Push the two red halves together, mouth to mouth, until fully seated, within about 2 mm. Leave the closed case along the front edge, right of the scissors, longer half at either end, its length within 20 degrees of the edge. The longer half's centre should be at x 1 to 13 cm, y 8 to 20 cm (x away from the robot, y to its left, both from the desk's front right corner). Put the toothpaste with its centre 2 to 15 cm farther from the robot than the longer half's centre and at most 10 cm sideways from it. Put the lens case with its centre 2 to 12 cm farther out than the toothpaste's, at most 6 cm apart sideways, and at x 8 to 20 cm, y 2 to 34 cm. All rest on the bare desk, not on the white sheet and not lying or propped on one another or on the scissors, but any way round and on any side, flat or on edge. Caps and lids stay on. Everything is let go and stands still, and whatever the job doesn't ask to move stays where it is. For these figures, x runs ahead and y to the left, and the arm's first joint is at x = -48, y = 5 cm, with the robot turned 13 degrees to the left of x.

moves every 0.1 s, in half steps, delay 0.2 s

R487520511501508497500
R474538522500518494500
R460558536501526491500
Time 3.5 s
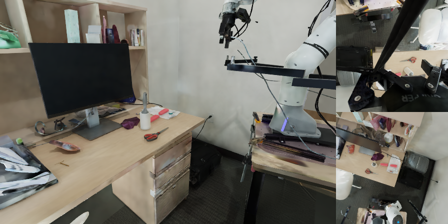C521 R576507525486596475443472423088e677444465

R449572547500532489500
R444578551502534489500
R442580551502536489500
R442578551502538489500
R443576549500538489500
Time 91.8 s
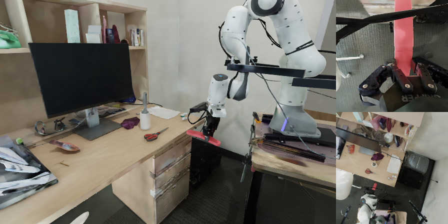C521 R554625474494599510566497575040e598460479

R466548489492500501490
R465536492490498502490
R464526496490498502490
R465520498490498502490
R465518498490498502490
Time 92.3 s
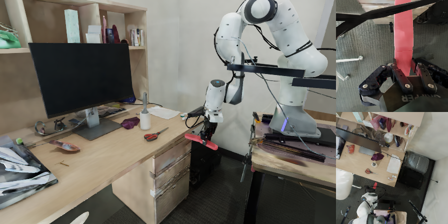C521 R552631475494599510566496575040e592466477

R469518497490498502490
R471520496492498501490
R471520496492498501490
R472520493492498501490
R476520492493498498490
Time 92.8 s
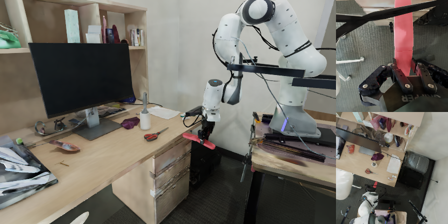C521 R549631477493599509566498575040e591467480

R479520491493498498490
R482520492493498498490
R485518493494498500490
R485518493
R485516493
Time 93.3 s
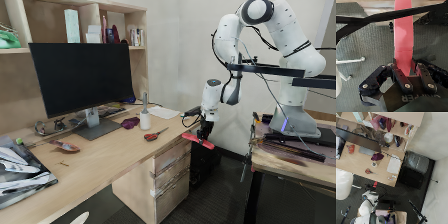C521 R548631477493599508566498575040e591467481

R485512493
R488506496
R492502496
R496498500
R496494501
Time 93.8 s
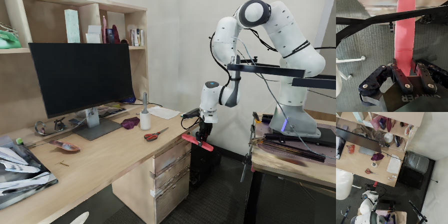C521 R546634476494600507565499576040e589470482

R497494503
R500494504
R500496504
R500496504
R500496504
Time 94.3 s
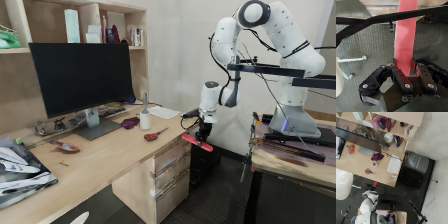C521 R546634476493600505566501576040e589470482

R500496504
R500496504
R500496504
R501500508
R502506510503496501490
R500510513
R500516513
R498520511503498501490
R496524512
R493526511503498501490
R491528510
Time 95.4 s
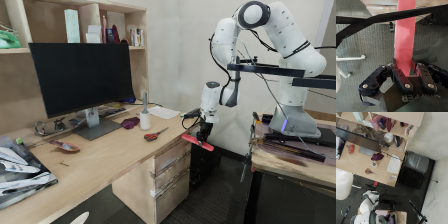C521 R547635478493600505563501578040e588471481

R488528509
R488528507503500503490e474534469
R487524500e478530474
R484522502
R483520500
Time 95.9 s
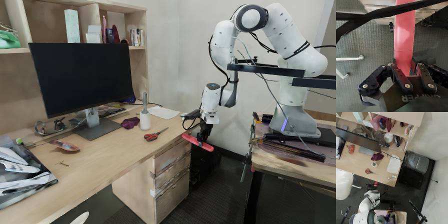C521 R548638480492599506561500579040e586474479

R485516499
R485514499
R485512499
R485512499
R485512499
R485512501
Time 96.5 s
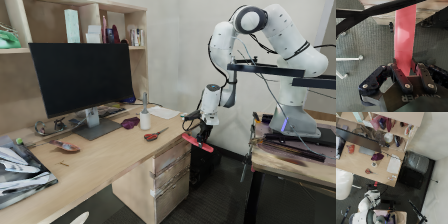C521 R547639480492599507560500580040e585475477

R487510500
R487508500
R487508500
R487508500
R487508500
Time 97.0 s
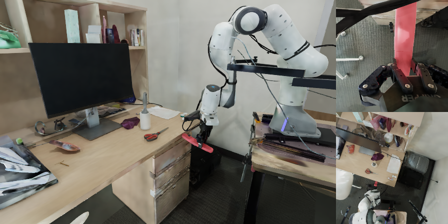C521 R547639480492599507561500579040e584476477

R488508502
R488506502
R488506502
R488504502
R488504502
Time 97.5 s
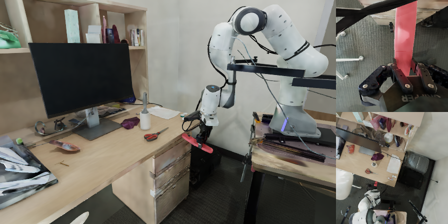C521 R547640480492599507561500579040e584476477

R488504502
R488504502
R488504502
R488504502
R488504502
R488504502
R503502490
R518500479
R524482474
R528466471
R526442473
R530438476
R536412482e586404554
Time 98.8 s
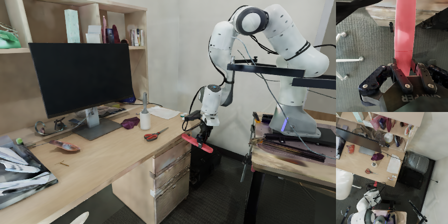C521 R546638479490599508561500579040e585475475

R537412501498508494490
R539412520498516494490
R544430537495528493490
R545450541493538494490
R543470542493544492490
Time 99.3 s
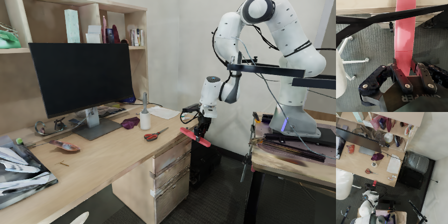C521 R542626479488599506566504575040e593465482

R538482539492546490490
R534488539492546490490
R529488538490548491490
R527488539490548491490
R523488540490548491490
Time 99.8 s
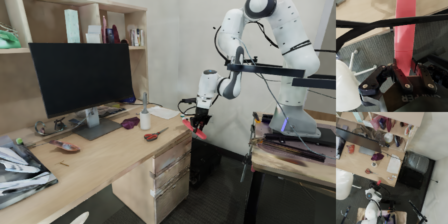C521 R541621491488599504585509552040e600461492

R521488539490546491490
R516488539490546489490
R516488537490548489490
R513490536490548489490
R512492534490548489490
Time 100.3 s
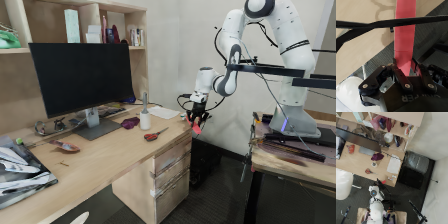C521 R539619503488599501597511520040e604461500

R511494530487548488490
R510496526487550488490
R507498525485552488490
R506500523485552488490
R506502521482552487490
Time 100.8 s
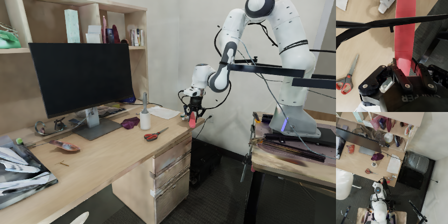C521 R536616515489599500599511492040e607461504

R504506522482552487490
R501506521482552487490
R500510517482552487490
R499512513481550488490
R501530504483542489490
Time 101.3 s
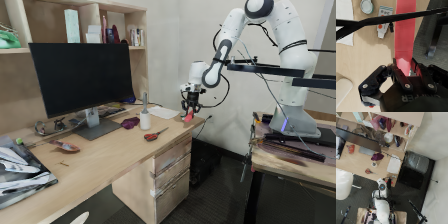C521 R533614527489599499591509459040e609462508

R505544496483532489490
R510546481486520490490
R513550472488512490490
R515548467488506492490
R515546465490504491490
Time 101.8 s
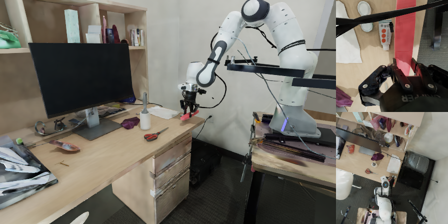C521 R531616535490599496578506437040e608465512

R514542463491502493490
R512534464493502492490
R512530464493500494490
R510530464493500494490
R510530464494500496490
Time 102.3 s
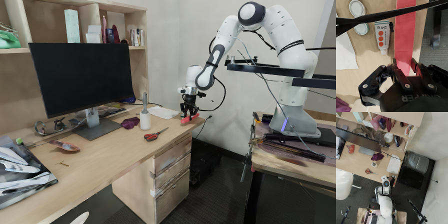C521 R531622535492599495576503436040e605469515

R511532466494500496490
R511528466494500496490
R511524466496500495490
R511518466496500495490
R510514464
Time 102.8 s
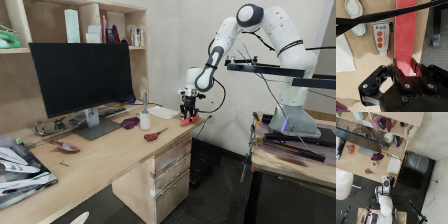C521 R531624535492600494576502435040e604471515

R510514464494500496490
R513514465494500496490
R512512470
R512508474
R510502481
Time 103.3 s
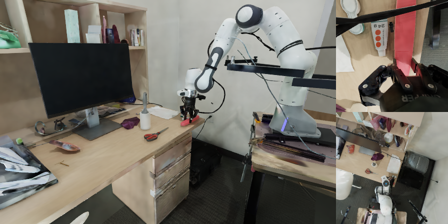C521 R531626533493600494576501435040e603472515

R512500485
R512500487
R514500491
R511500496
R508498499
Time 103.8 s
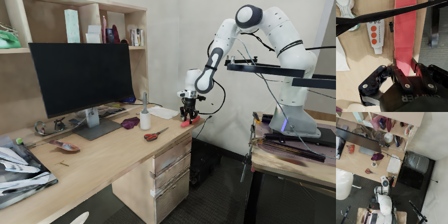C521 R531626531493599493576500436040e603472515

R508498499
R506498500
R504498500
R503498503
hold
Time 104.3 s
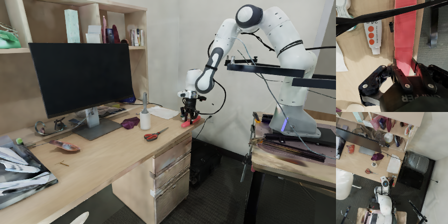C521 R532627530494599492576500435040e603472515

hold
hold
hold
hold
R497498503
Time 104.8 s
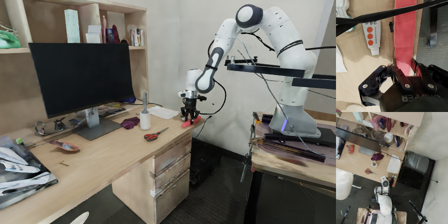C521 R533627530494599491576499435040e603472515

R497498503
R497498503
R497498497501496502490
R495496493500496504490
R493496488498496505490
R490496485496496506490
R487494481496498506490
R482494481496498506490
R482496485498500505490
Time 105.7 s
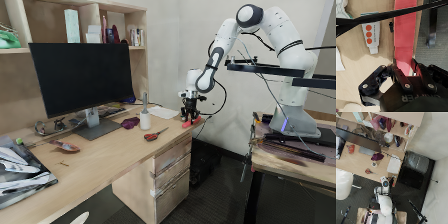C521 R533626529494599490577498437040e604472516

R484496491
R488498496
R489498498
R489498500
R489498500
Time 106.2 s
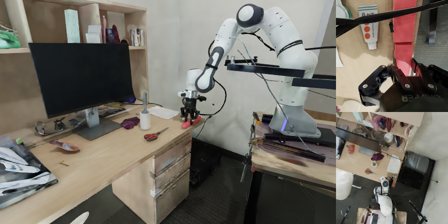C521 R532626527493599488578498437040e604472516

R491498499
R492500501
R492500503
R492500503
R492500503
R494500502
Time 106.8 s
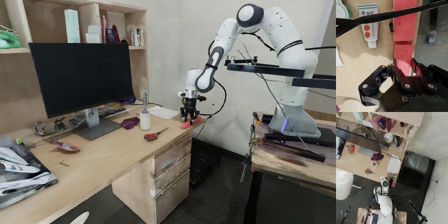C521 R531626527493599488578498437040e604472516

hold
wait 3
R503504501498498501490
R505504502
R510504503500496500490
R512506504500494500490
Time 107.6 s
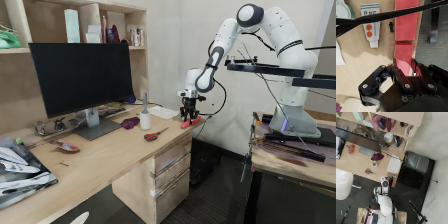C521 R531625527491599488578499437040e605472516

R511506500
R510506498
R508506497
R507504495
R505504496
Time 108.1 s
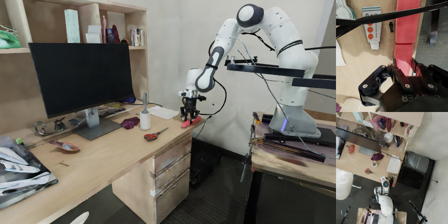C521 R532625528491599488579500438040e605472517

R503502497
hold
hold
hold
hold
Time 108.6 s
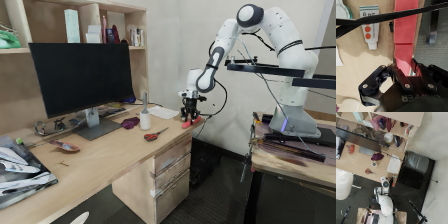C521 R532626527491599488579499439040e605472517

R501500504
R501500504
R501500504
R501500504
R502500506
R504500505
R505500507
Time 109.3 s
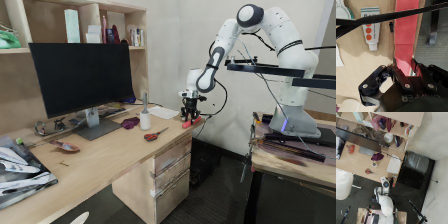C521 R533626528491599488579500439040e605472517

R505502507
R507502506
R507502506
R506500504
R504500505
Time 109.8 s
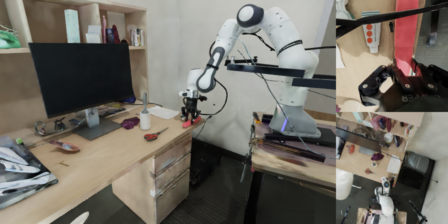C521 R533626529491599488579500439040e606472518

R503500503
hold
hold
hold
hold
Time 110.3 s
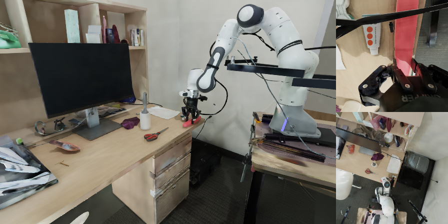C521 R534626530491599488579500439040e606472518

R506502504503500497490
R508504510509500495490
R515500518515500490490
R520496525520502486490
R524490530523504483490
R524484531523506481490
R528480535524506478490
R533478537524506478490
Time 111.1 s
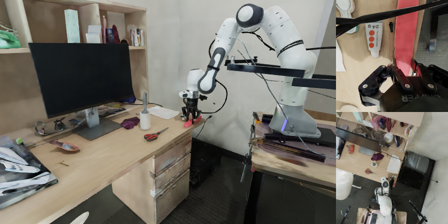C521 R535626533496600496581501441040e603471514

R530466534518506480490
R526454529514506486490
R520444525509506490490
R517436522506506493490
R516446513504506494490
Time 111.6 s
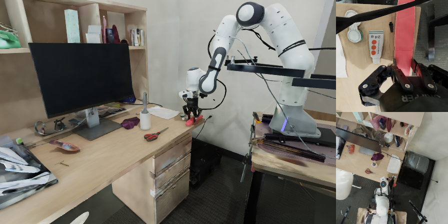C521 R539624537503600506581501441040e601468508

R517458506502506495490
R518470502502506493490
R516478498500506494490
R515480499500504494490
R513480500500504494490
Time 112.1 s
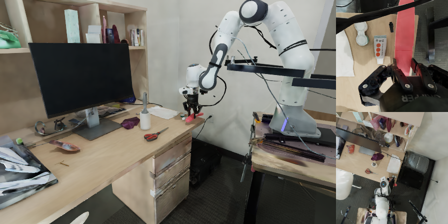C521 R539619539503600508580502441040e603465506

R508480499500504496490
R506484498
R502490495
R500498494
R498502494
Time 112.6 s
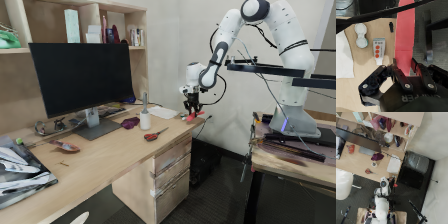C521 R541617540506600508580500440040e604464505

R497504497
R497504499
R497504499
R498504501
R499504503
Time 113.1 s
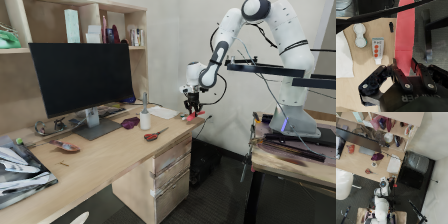C521 R541616539506600507579500439040e605463505

R499504503
R499504503
R499504503
R502504482500486500490
R506506459498472501490
R509506439499458503490
R511502426500448504490
R512496423500442506490
R511490421500440506490
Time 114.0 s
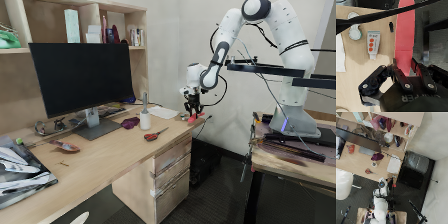C521 R542618533507600507585498448040e604463503

R512486423500440506490
R512486423500438506490
R512486423500438506490
R513486420499438509490
R513486420499440509490
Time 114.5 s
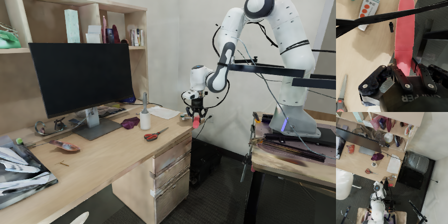C521 R544619518504600507598497479040e604461500

R513486420499440509490
R511486419501440508490
R511486419501438508490
R511488419500438506490
R511488421500438506490
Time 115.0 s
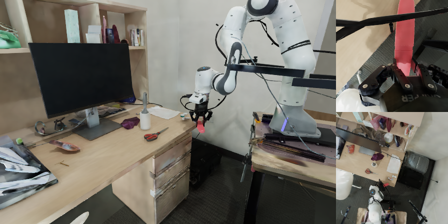C521 R547620503500600508599499513040e605459495

R510488424501440508490
R509488422501440508490
R511488421501440508490
R511488419500440506490
R511488419502440506490
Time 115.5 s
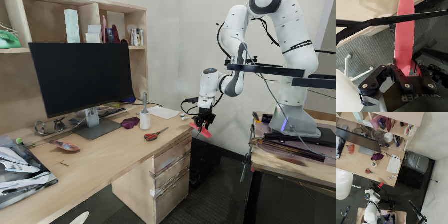C521 R549620489497600509589499546040e603458489

R511488419502440506490
R507502431500448506490
R504516441498456507490
R498540465498472505490
R490562480495484504490
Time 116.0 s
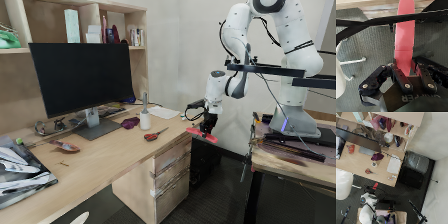C521 R551620475493599510568497573040e601458482

R485560488494492502490
R482566492492494501490
R482564492492494501490
R483556489492494501490
R482544492492496501490
